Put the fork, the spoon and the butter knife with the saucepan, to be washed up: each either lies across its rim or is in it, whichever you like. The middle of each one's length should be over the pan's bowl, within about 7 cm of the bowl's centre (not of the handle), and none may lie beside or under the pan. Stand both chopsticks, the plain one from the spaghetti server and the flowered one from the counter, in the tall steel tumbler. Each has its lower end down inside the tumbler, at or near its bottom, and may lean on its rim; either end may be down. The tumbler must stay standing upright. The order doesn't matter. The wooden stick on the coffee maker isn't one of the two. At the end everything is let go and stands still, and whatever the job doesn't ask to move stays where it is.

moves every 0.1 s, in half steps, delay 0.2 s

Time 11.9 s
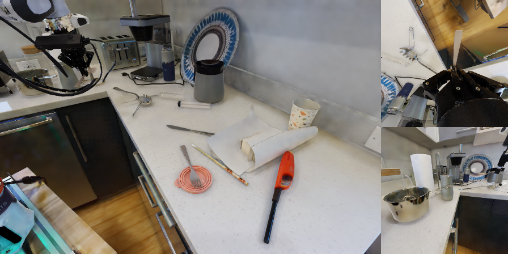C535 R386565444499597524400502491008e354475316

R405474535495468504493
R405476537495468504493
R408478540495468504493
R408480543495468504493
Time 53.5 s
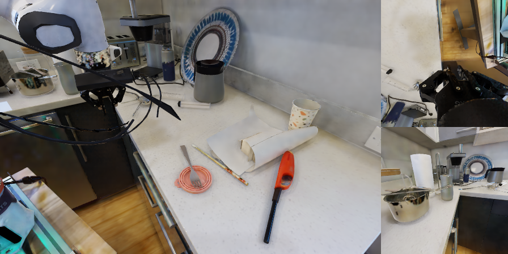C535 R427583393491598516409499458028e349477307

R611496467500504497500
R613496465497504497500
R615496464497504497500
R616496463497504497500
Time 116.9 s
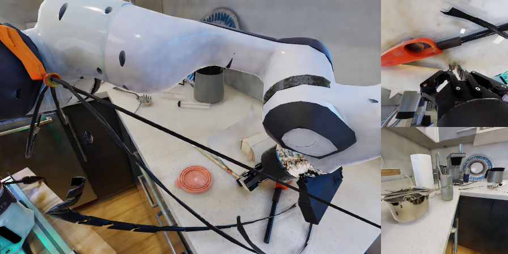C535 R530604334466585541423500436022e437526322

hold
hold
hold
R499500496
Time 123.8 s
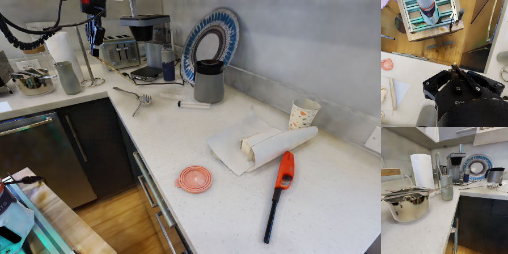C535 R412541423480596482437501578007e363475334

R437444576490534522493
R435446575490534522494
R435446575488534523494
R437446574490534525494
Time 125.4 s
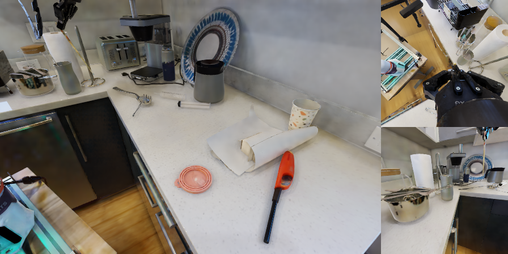C535 R368522461441580500500500600007e373479348

R431462570500530521494
R431464568501528520494
R433462566501528520494
R432462565502524517494
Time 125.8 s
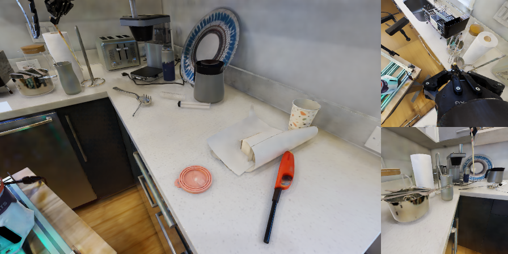C535 R357518471435575511515499599007e372479349

R433462563502522517494
R432462565502516514494
R435462565501512513494
R455468552501508513494
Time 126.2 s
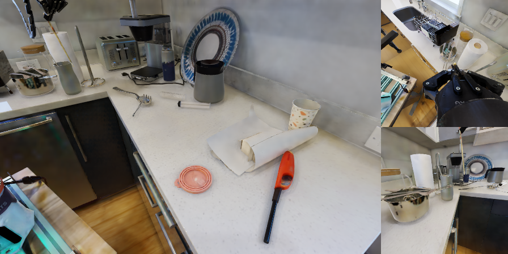C535 R346515480433571520527499596007e370479350

R461468553501504510494
R469468553501502510494
R471466555499502508494
R478470548500502506494
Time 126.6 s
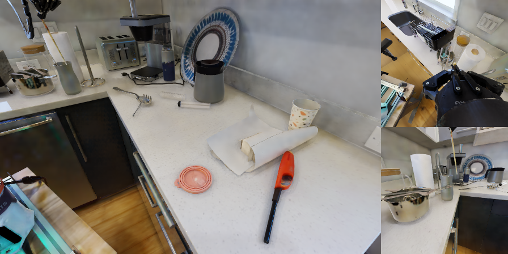C535 R337514485432570523531499595007e369480352

R484474546
R489478542
R492480539
R493480535
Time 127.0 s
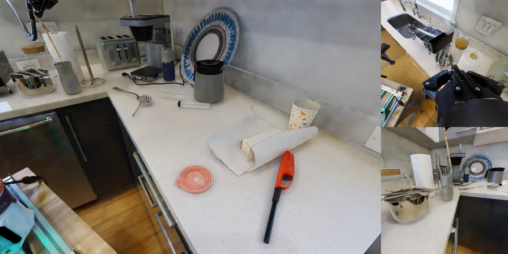C535 R332513490431569523531499595007e369481355

R495480534
R495480534
R495480534
R499482530
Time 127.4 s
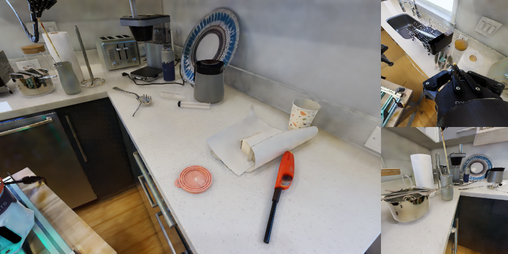C535 R329513492431569523531499595007e370482357

R504482526
R508480525
R511480522
R510480521
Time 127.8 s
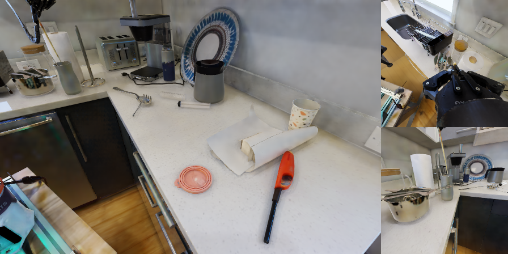C535 R328513493431569523531499595007e370483359

R507480518
R505480512
R504480505
R502484499
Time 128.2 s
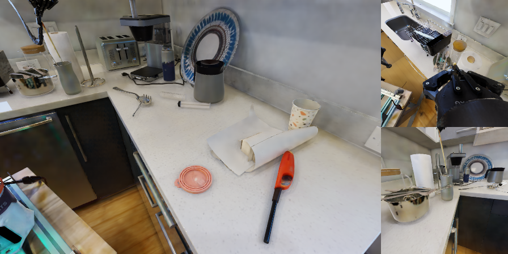C535 R328513496431568524532500595007e371484361

R500490494
R499496496
R499502496
R500504497
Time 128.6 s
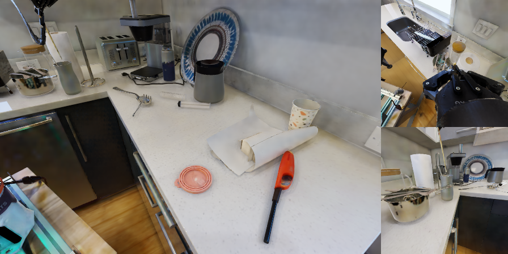C535 R329510496430567524532500595007e372485362

R500504497
R500504497
R500504497
R500504497
R500504497
R500504497
R500502497
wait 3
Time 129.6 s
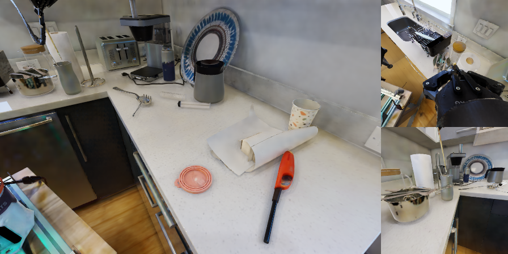C535 R329511496430567523532500595007e372485362

R503522497
R506544498
R509570498
R514584501
R517592498
R517590498505500503494
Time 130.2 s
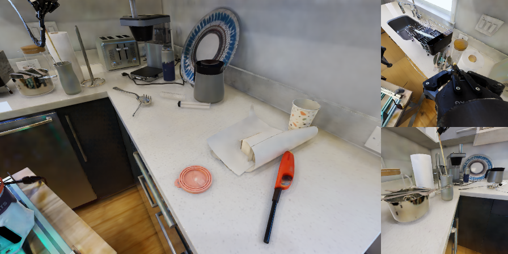C535 R328518496430568521531502595007e372485362

R517588496505500503494
R516586497505502503494
R511558498507502502494
R510550499508502503494
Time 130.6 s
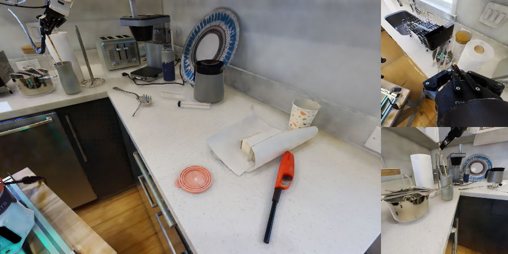C535 R330533496430569520531503595007e372485362

R511542501508502503494
R511542501507502502494
R511532501507502502494
R508526503505502503494
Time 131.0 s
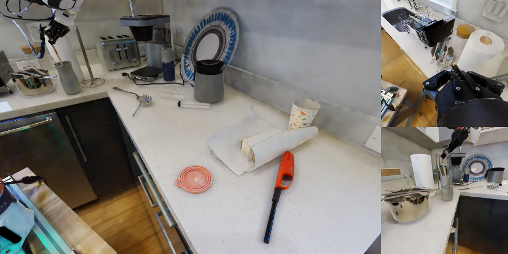C535 R331543495430569521531502595007e372485362

R508520503507502505494
R508518506507502505494
R508516506507500505494
R507514508505500503494
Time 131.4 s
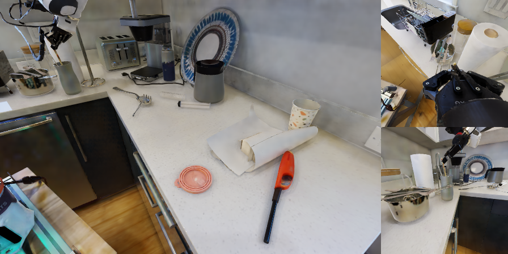C535 R332548495431569521531502595007e373485362

R505514509507500505494
R506514510507502505494
R505512512507502505494
R505508512507502505494
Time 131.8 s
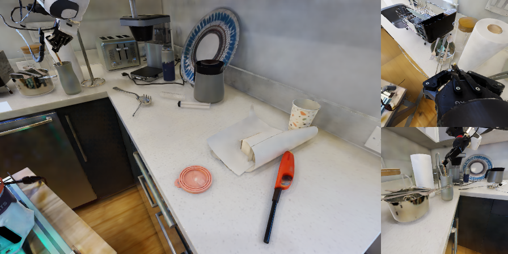C535 R332551494431569521531502595007e373485362

R505502512507500505494
R503498513507500505494
R503496513507500505494
R503496513507502505494
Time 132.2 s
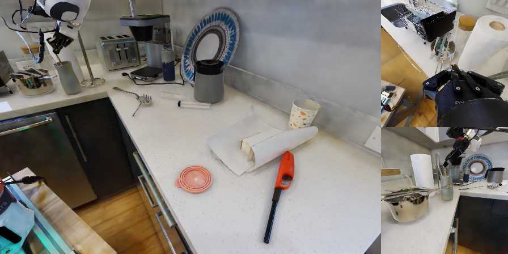C535 R332552494431569521531502595007e373485362

R503496513507502505494
R504498510
R502500506
R501500504
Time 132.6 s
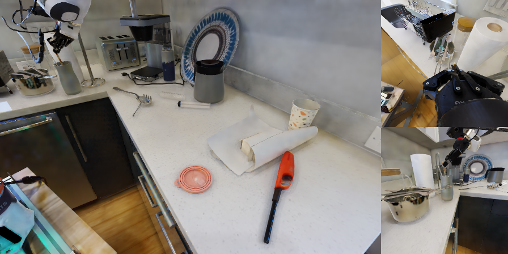C535 R333552495430568523532501595007e373485362

hold
hold
R498500501500500500516
R500500500500500500516
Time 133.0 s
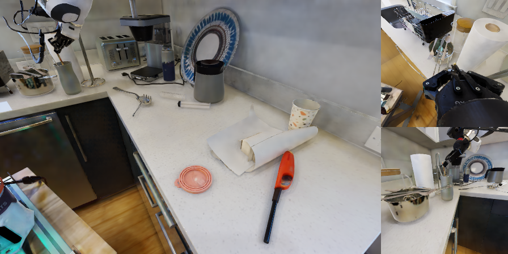C535 R333552495430567524532500595007e373485362

R500500500500500500515
R500500500499500498506
R500500500
hold
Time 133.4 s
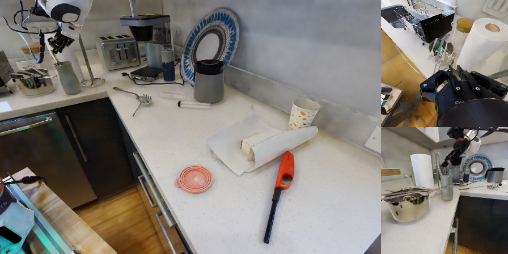C535 R333552495430567524532500595022e373485362

hold
hold
hold
hold
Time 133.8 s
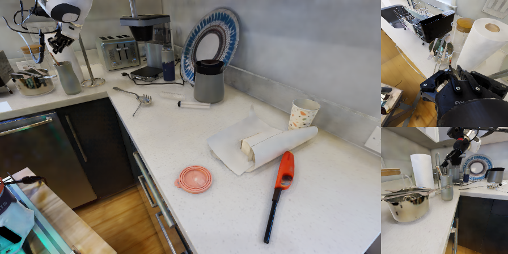C535 R333552495430567524532500595022e373485362

hold
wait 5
R513484497
R527470492
R542452485500498500508
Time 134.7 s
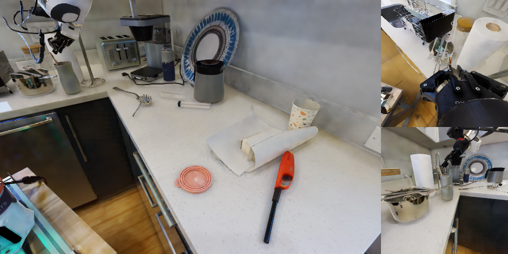C535 R333552495430568523532500595022e373485362

R553440475498498501508
R557428471498498501522
R556424470498498501516
R549426471498498501527
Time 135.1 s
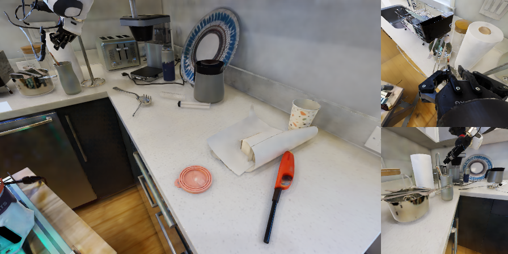C535 R338546495430567524532499595031e374485361

R542430472498498501518
R527452476498498501514
R515472481497498500508
R508490485
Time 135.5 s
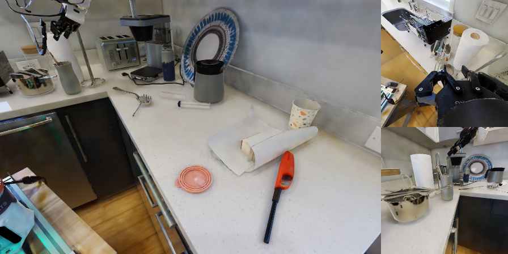C535 R346536493430567524532499595056e374483358

R504496486
R502498487
R502496487
R504496489
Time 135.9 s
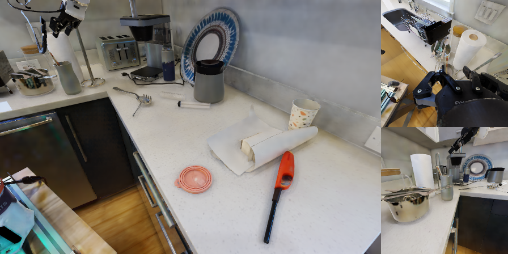C535 R347534492430568524532500595061e374483358

R503496492
R503496495
hold
hold
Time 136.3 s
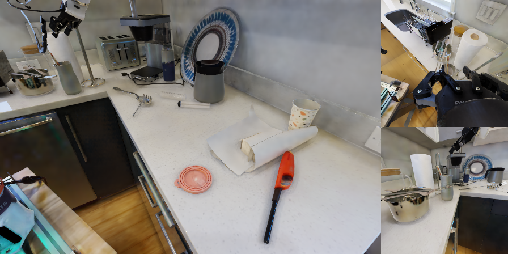C535 R347533491430568523531501595061e374483358

hold
hold
hold
hold
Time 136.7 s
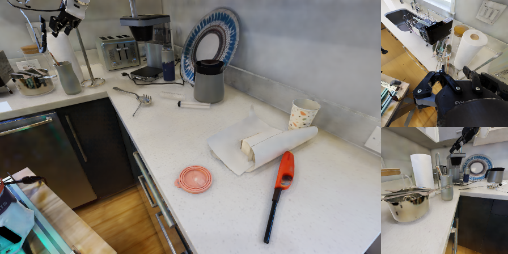C535 R347533491430568523531500595061e374483357

hold
hold
hold
hold
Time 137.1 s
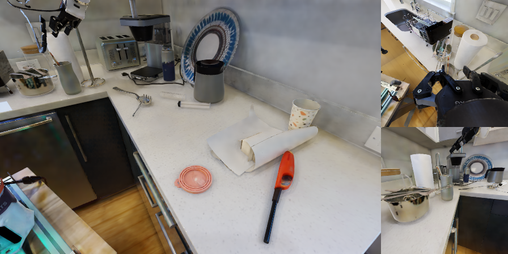C535 R347533491430568523531500595061e374483357

hold
hold
hold
hold
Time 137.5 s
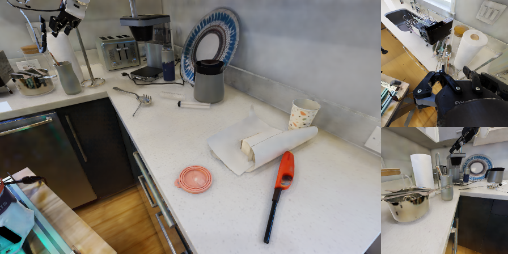C535 R347533491430568523531500595061e374483357

hold
hold
hold
hold
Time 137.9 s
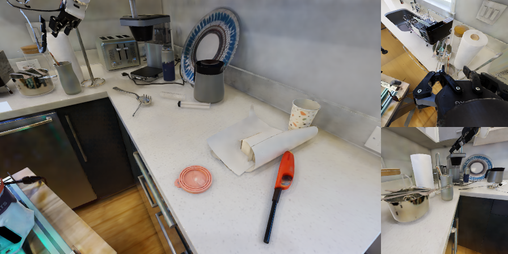C535 R347533491430568523531500595061e374483357

done
